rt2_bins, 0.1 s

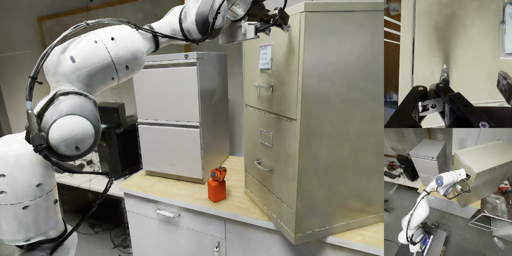R 650 -326 712, 85 -38 -36, 40 91 0, 60. Camera -177 -528 627, 81 53 -25, 53 -84 -6

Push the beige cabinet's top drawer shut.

0 128 128 128 128 128 128 72
